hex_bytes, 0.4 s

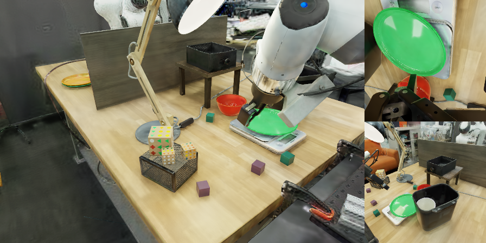R 198 315 591, 6 82 57, -78 40 -49, 87. Camera 433, -1 49 87, 100 2 0

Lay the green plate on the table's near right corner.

80A7FF80C8008008000B5
